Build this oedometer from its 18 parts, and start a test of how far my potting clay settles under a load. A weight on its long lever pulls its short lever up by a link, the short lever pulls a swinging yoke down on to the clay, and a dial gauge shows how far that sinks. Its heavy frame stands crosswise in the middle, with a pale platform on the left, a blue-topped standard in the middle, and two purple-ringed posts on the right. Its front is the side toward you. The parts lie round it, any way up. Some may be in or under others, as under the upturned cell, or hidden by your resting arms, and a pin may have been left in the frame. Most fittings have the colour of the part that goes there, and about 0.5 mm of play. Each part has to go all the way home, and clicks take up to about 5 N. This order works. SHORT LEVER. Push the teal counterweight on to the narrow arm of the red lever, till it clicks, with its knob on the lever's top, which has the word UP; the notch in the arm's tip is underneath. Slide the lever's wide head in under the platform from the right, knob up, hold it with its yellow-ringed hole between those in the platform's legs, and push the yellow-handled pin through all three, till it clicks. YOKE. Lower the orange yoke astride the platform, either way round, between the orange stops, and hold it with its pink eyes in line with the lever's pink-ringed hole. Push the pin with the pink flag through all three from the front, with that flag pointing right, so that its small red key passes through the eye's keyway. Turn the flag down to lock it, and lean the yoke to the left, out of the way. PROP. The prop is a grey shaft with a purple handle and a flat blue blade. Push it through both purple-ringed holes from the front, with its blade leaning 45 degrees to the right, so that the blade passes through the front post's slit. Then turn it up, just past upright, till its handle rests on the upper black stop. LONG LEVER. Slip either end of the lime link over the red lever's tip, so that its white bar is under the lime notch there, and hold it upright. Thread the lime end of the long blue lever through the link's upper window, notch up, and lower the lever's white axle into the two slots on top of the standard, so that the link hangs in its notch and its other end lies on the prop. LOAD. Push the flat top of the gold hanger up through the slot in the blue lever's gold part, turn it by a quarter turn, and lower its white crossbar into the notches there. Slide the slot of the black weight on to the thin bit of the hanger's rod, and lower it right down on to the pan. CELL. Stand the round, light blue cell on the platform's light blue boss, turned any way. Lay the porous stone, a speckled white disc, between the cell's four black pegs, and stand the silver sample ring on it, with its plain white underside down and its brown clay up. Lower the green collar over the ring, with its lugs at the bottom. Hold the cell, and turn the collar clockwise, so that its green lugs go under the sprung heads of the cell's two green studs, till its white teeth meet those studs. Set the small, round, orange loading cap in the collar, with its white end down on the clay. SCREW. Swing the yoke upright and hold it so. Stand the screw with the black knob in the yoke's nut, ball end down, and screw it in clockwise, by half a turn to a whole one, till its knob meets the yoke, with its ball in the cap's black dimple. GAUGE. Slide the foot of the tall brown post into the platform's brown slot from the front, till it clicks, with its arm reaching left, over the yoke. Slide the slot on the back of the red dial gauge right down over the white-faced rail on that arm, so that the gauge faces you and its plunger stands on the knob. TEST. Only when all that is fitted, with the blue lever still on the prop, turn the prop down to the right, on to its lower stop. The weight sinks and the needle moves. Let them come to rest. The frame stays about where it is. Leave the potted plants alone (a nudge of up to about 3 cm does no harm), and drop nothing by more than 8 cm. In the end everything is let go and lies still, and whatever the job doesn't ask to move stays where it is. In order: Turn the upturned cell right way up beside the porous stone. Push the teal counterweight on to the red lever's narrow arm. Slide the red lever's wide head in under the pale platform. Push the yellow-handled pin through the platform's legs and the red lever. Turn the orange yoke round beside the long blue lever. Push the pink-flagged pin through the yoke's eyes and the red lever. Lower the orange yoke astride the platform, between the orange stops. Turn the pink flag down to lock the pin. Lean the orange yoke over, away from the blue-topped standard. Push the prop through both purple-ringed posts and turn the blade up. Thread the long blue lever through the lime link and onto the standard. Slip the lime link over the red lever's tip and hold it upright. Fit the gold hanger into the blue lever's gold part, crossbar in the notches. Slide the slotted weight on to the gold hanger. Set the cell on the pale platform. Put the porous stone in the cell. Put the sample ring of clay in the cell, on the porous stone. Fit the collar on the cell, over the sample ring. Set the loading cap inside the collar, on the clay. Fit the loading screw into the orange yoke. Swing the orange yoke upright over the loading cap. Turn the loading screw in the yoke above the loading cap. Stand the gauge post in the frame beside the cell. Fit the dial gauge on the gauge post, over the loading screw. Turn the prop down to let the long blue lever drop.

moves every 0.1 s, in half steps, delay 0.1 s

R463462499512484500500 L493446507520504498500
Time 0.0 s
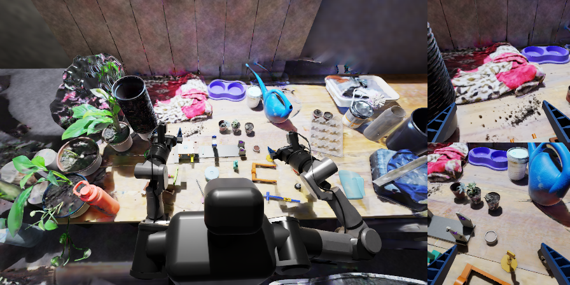C559 R580734388474558577595501532101e628710279 L448732410510526596600500490101e440756295

R424424498524470500500 L484392515542508494500
R412406496529466503500 L477374508548510493500e437486489
R411404494529464503500 L478378504546510494500e429482491
R415402489527466505500 L483380495544510494500
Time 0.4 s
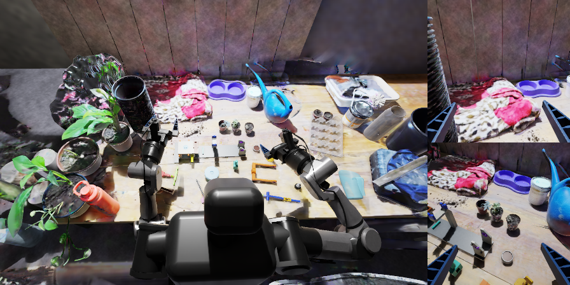C559 R566719387457545578586495551101e628710280 L446709412517497599599499483101e433754294

R416400485528468509500 L486380488543512492500
R419400482527470513500 L486378478543512490500
R423400478525470516500 L484380470543510488500
R428396473524470520500 L479382463541510482500
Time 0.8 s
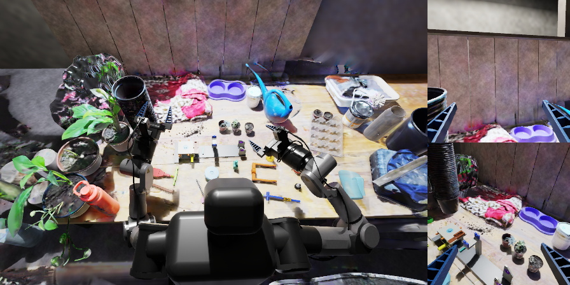C559 R548699383436527572572489568101e628709285 L443683408524464590597499474101e423750294

R431394470522472522500 L474386458539512479500
R439390469520474529500 L463392454536510473500
R443386466516474534500 L454398451533508469500
R453382468508476541500 L440406450530508464500
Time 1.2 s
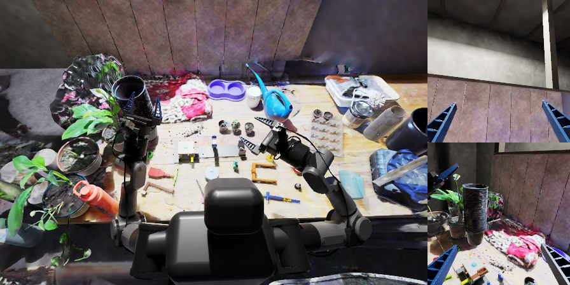C559 R534678376420504560559490580101e625712293 L436659398520435574593489465101e415745295

R462378470502476546500 L428412450527506460500
R476386482495480552500 L419424456523504451500
R486394492487482553500 L415432459520506443500
R499424516477490549500 L422454474511506441500
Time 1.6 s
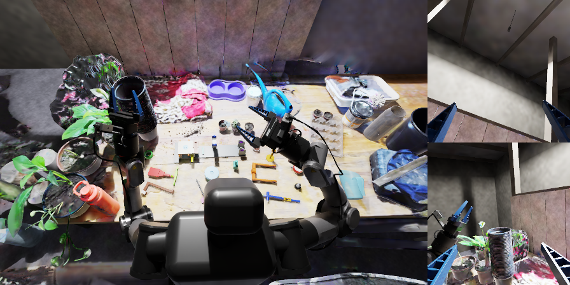C559 R528654371416475547546510588101e621716302 L421642389500420561585467458101e424746302

R501464518483496528500e501486508 L453478486504504465500e615490560
R499496506e502494502 L487492494502502487500e518496511
Re500500500 L497496496e485502495
Re500500500 Le487502494
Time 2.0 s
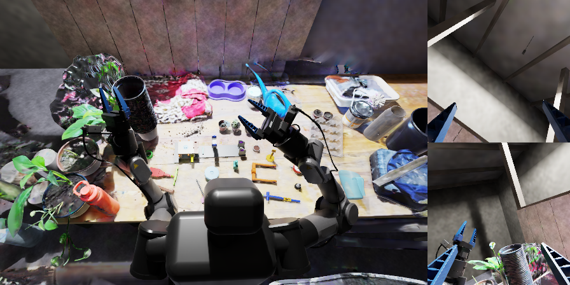C559 R527647374419465547540526588101e620714305 L413638387484420558575451455101e445747313

Re500500500 Le487502494
Re500500500 Le487502494
R506482519485500519500 L473496499498502476500
R506482519485500519500e515470493 L473496499498502476500e563482531
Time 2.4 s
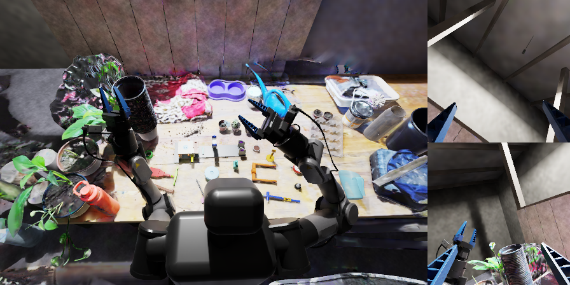C559 R528646374420463548539530587101e620714305 L412638387482422559574449455101e444747313

R497500507e506486497 L489492494504502489500e510494508
R498502502e500498500 L496496499e480504493
Re500500500 Le482504493
Re500500500 Le484504493
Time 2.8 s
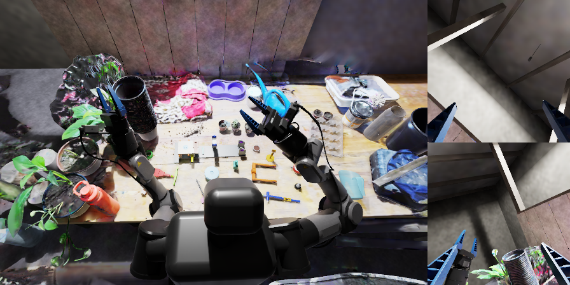C559 R528645376422461550538535586101e622711304 L410637387476423559569444454101e450745316

Re500500498 Le484504493
Re500500498 Le482504493
Re500500498 Le484504493
Re500500498 Le484504493
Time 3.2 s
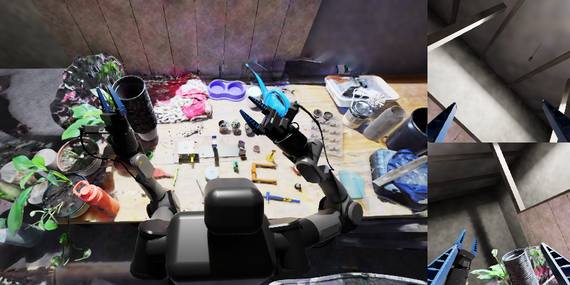C559 R528645376422461550538535586101e622711304 L410637387476423559569444454101e448746315

Re500500498 Le484504493
Re500500500 Le484504493
R514514540480510512500 L488526521486506480500
R514514540480510512500e530434474 L488526521486506480500e541492515
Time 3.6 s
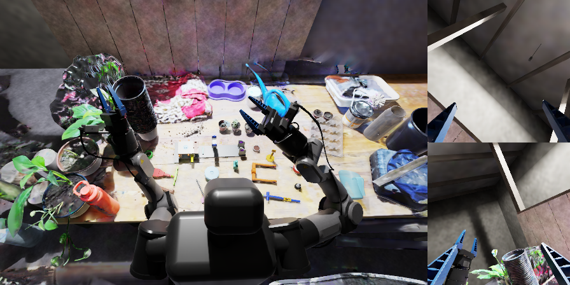C559 R529644377424460551537538585101e622710304 L409639388475425561567441456101e447746314

R502524522492506499500e508480490 L496502499498502490500e505498503
R500506502e502498498 L497496494e483504495
R498504498e502496498 L499496496e482504493
Re500500500 L499498496e482504493
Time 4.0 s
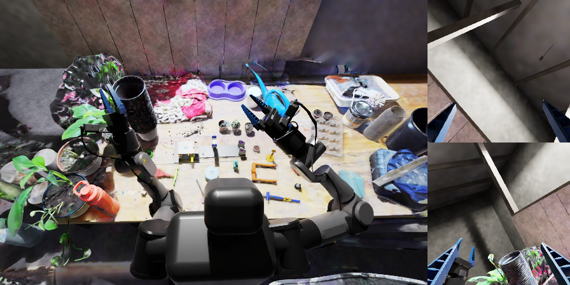C559 R530646381426461556539543581101e625702301 L408641390471429565563435457101e450746316

Re500500500 L499498496e482504493
Re500500500 Le482504493
Re500500500 Le480502493
R514516540479510510500 L488524521486506480500
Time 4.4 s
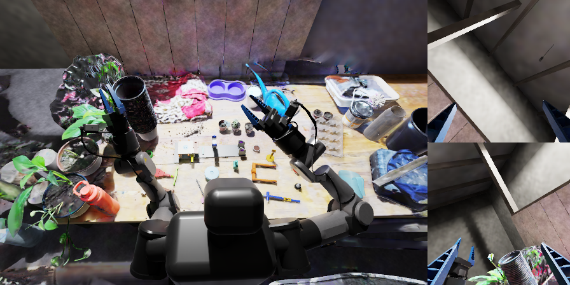C559 R530646381426461556539544581101e624704302 L408641390471429565563435457101e449746315

R514516540479510510500e446598549 L488524521486506480500e529490515
R506494513492502512500e468548526 L494504503498502490500e505496505
R502490498e495508505 L495498497e483502495
R519528537486512503500 L509540527478508490500
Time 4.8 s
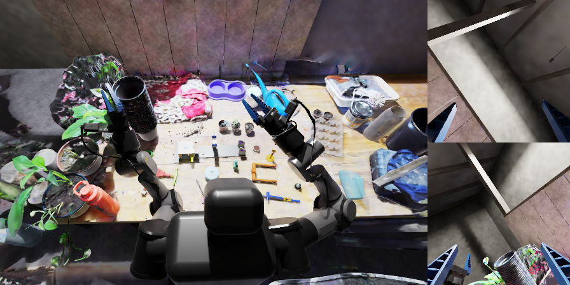C559 R532649387431464562540553575101e618715308 L407644392467436570555427459101e451745316

R517530538486512503500e472538515 L507540527478508490500e502500500
R524540551481516506500e457550522 L510550533475508484500
R537566566472524503500 L529582547459514485500
R541588570467526500500 L548598552451518489500
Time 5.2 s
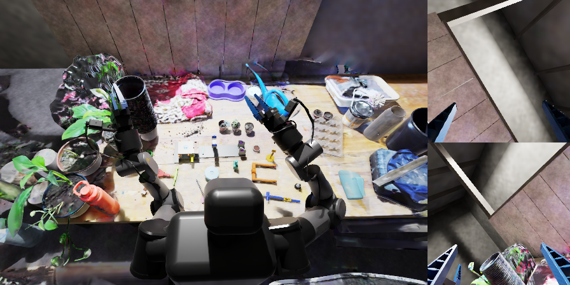C559 R537657397440473575548562562101e613722311 L411656400469455584547416472101e452744317

R542600559466526492500 L562594537451518499500
R542608553465526488500e464536513 L568590526454520504500
R544606541465524486500e469528510 L569592512457520510500
R546606530466522484500 L568598504456520514500e443504488
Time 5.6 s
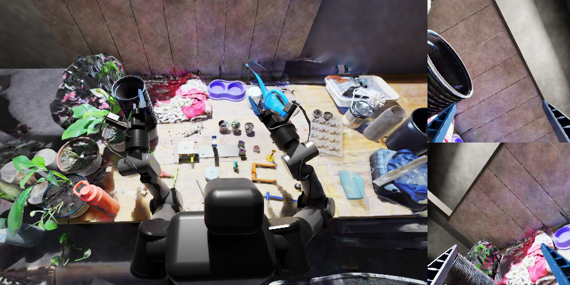C559 R547679409456498590563570533101e607728312 L426676408486488598547412496101e450744318

R549608513465520476500 L566600496456522516500e426502485
R549618501460516471500e498498502 L561602491457522520500
R546614483459512467500e499498504 L553606478455520522500
R537610471459506467500 L547608469456520524500e327458455
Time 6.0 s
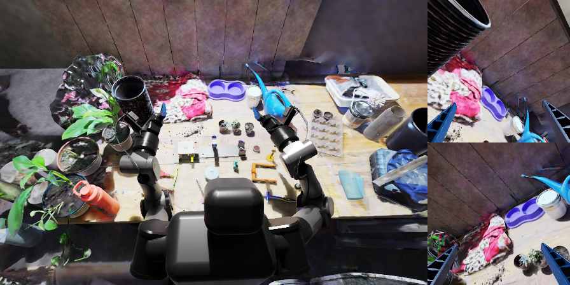C559 R557703411471530591578562504101e607727313 L444696407507518598561421510101e438743315

R530604454461498463500 L525620459456520535500e361454451
R526602444460492461500 L518614456461524532500
R514556465477494476500 L498566478477508517500
R502514491495498493500 L484522499492494503500
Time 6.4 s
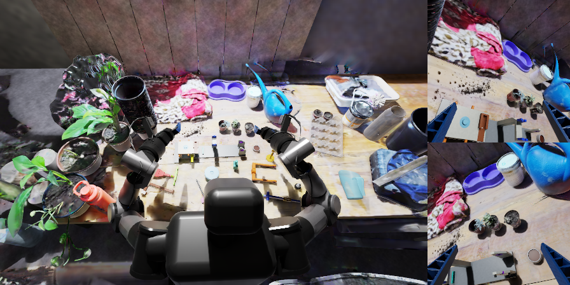C559 R563724402482560578592539491101e611723313 L454717398521546586579441513101e412735308

Re509488496 L483506505498490498500
Re509488496 L483504505499490496500
L483504505499490496500
L483504505499490496500
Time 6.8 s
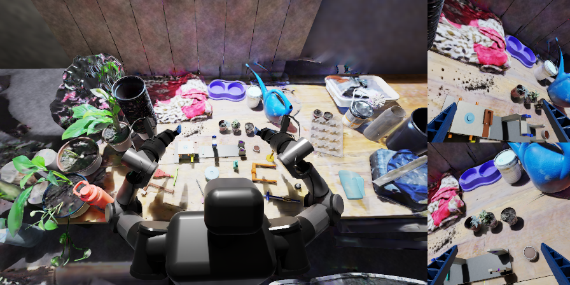C559 R564725402483561577592537491101e612721313 L453718398520548586580442514101e411733307

L489502504500494498500
L492502503
L496502503
hold
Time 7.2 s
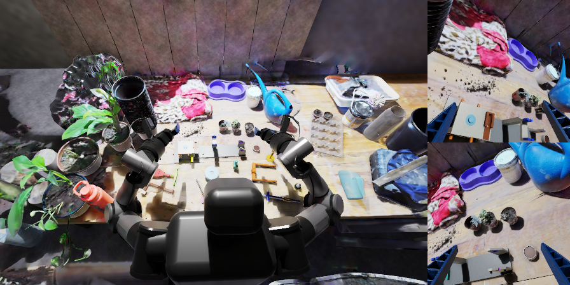C559 R564725402482561577592538491101e612721313 L452718398518548586579441516101e410733307

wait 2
L500500500e498498498
L506504497501506504500e495498495
L513508494501514506500e487498486
L520512488503520508500e484500479
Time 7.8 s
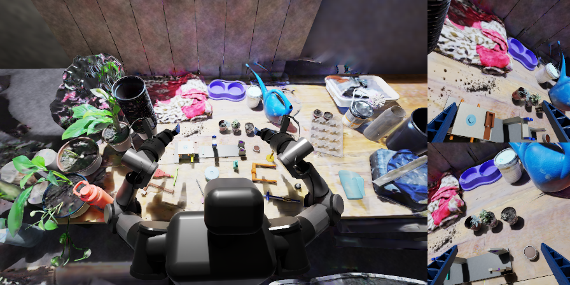C559 R564725402482561577592538491101e612721313 L453719398520548586580442513101e409733306

L523514483506524509500e480500471
L528516476506528509500e475498466
L533516471508530509500e473494462
L539514466510534508500e472492456
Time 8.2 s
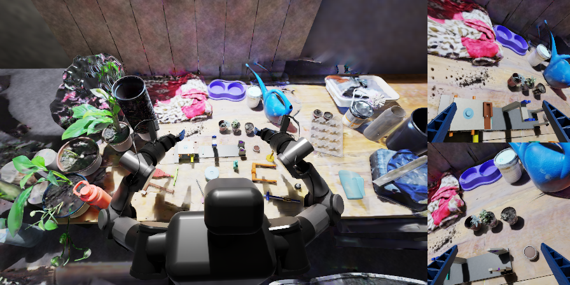C559 R564725402482561577592538491101e612721313 L459722394533546583585447495101e405733300

L541514460509536506500e469488453
L540510454511536504500e468486449
L540504450514536501500e469482445
L535498449516532497500e469478441
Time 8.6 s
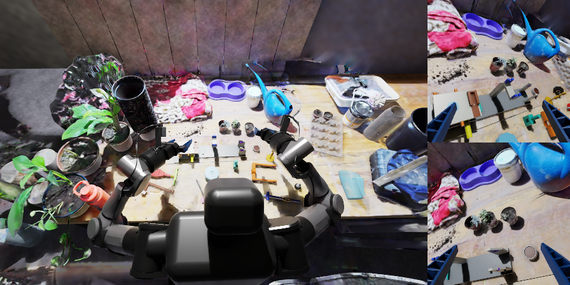C559 R564725402482561577592538491101e612721313 L468724386554540574581452467101e399730290

L529492450517528493500e469472441
L524486453517522491500e471468442
L513482461516516489500e473464444
L504476469518510487500e476458446
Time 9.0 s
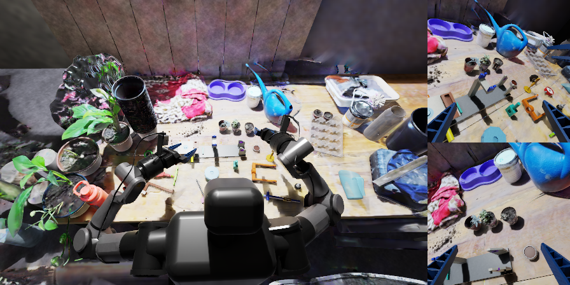C559 R564725402482561577592538491101e612721313 L474720376569527567570454446101e393724278

L490476481517500485500e478454449
L478480492516494487500e481452453
L464486501512486490500e484450460
L451494511508480490500e485448464
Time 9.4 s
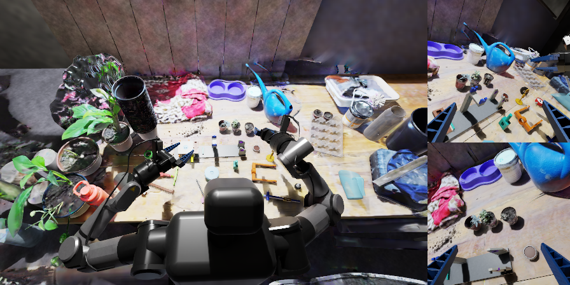C559 R564725402482561577592538491101e612721313 L471715373571510570566455440101e388715268

L440504519505474495500e489448472
L427518526502468500500e490448477
L423528522501466506500e492450481
L417542522493464507500e495452487
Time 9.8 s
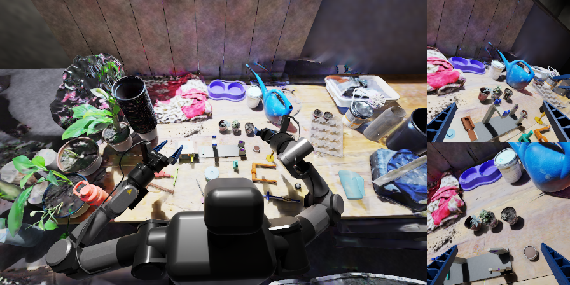C559 R564725402482561577592538491101e612721313 L457716378554504584577456453101e386704263

L413552516490466510500e496456491
L414558508488468514500e497460494
L417562501487468519500e498462498
L424560496485472519500e498468502
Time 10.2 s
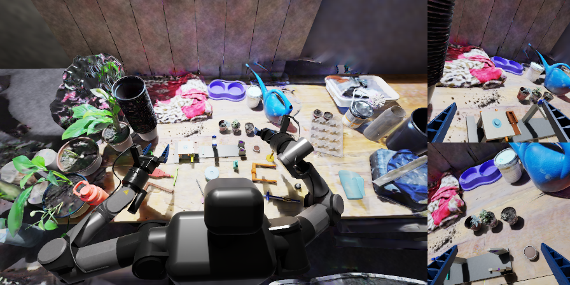C559 R564725402482561577592538491101e612721313 L438726382529514595590462478101e385695261

L433558490485476517500e500472502
L443548486486480515500e500478502
L457542486488486512500e500482502
L470528489492490510500e500488502
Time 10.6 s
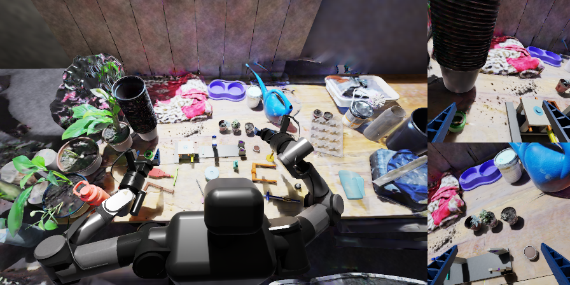C559 R564725402482561577592538491101e612721313 L424738380510526596596472497101e385690261

L482518493495494505500e500492502
L495508495e500496500
L502502498
hold
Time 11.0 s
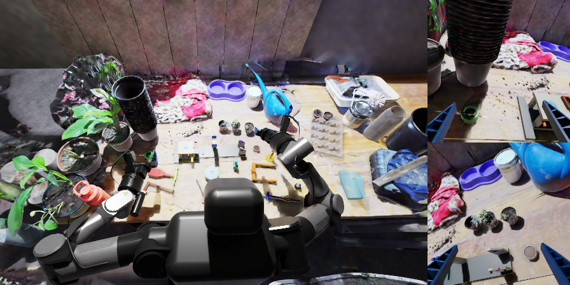C559 R564725402482561577592538491101e612721313 L420741379506529595597476502101e385688262

L504498501
L504498499
L504498499
hold
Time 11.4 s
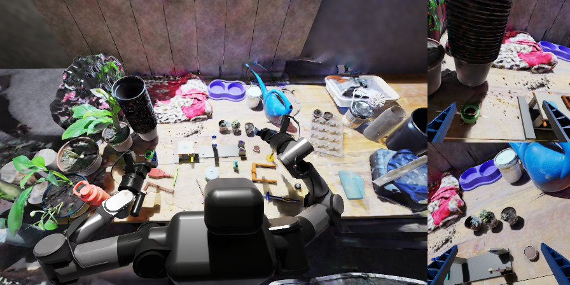C559 R564725402482561577592538491101e612721312 L420741378506529595597476502101e385688262

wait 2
R498500498500498500500e502500498
R491504496500492500500e505500495
R484510493500486498500e508500488
R475516486502478498500e513500481
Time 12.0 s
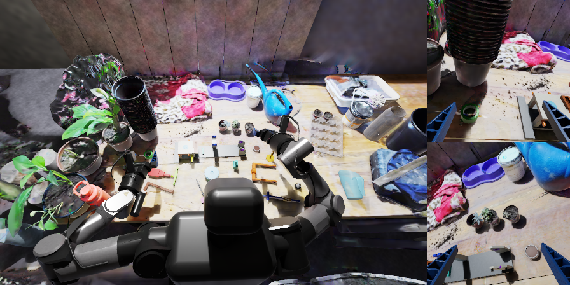C559 R562726401479561576593537495101e613721311 L420741378506529595597476502101e385688262

R466520480504472497500e516500475
R460524473504468497500e519500470
R455524468504464497500e520496468
R452522462506462501500e522494463
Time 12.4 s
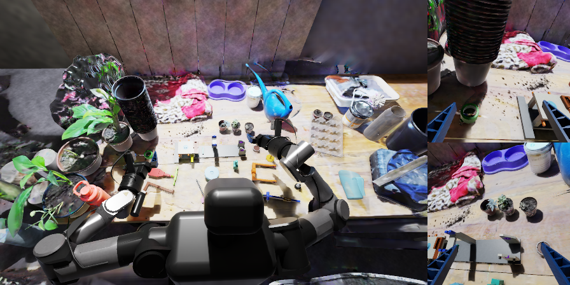C559 R553729396463559572592535518101e616721306 L420741378506529595597476502101e385688262

R447518455507462505500e525494457
R448514451509462506500e524490455
R450504448512464510500e524486453
R456498449513468514500e525484451
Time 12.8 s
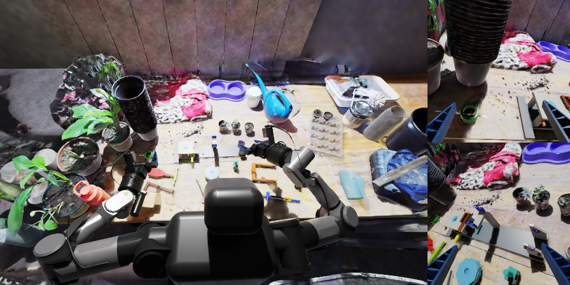C559 R541731387441552562581536547101e621719298 L420741378506529595597476502101e385688262

R465490454515474517500e523480449
R474484460518482519500e523476449
R484480468518490521500e521472451
R496476480518496521500e518468456
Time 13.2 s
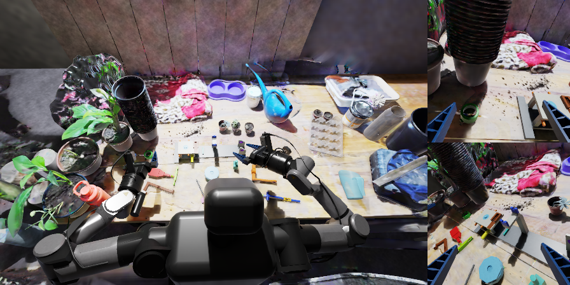C559 R533727378424534555565538565101e626714288 L420741378506529595597476502101e385688262

R513478494517504517500e517466460
R527482505515514516500e513464463
R541490515512522512500e512464467
R555502522509526506500e511464472
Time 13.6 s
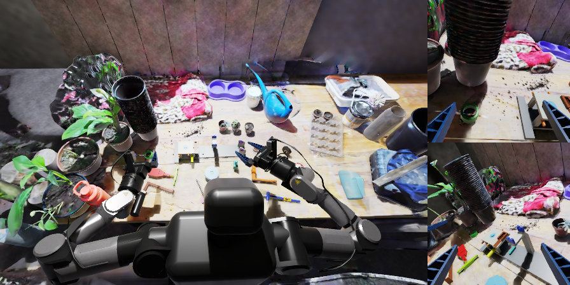C559 R536721378424516563564538567101e629707280 L420741378506529595597476502101e385688262

R566512526509530502500e508462476
R576524529506534497500e507464480
R582538524501536492500e505466483
R585546519496536489500e504468487
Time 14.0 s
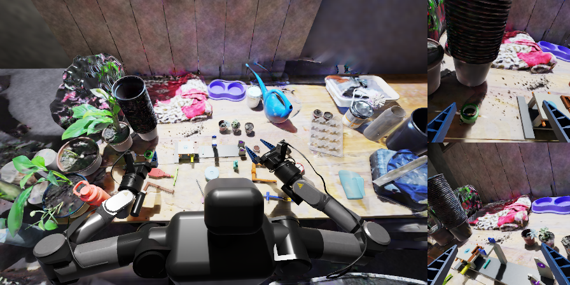C559 R551723384441510580578533553101e631700275 L420741378506529595597476502101e385688262

R584550513494534487500e502470491
R581550507493530485500e503472493
R573552501491526483500e501476496
R564546496491522483500e502480498
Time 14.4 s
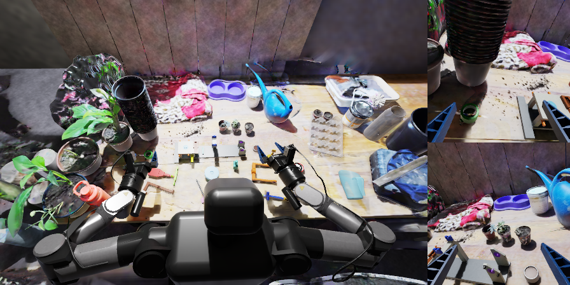C559 R568733387463519591591526531101e631694274 L420741378506529595597476502101e385688262

R552536494494518487500e500484498
R538528495494512491500e500490498
R521518494495506495500e500494498
R510506498e500496500
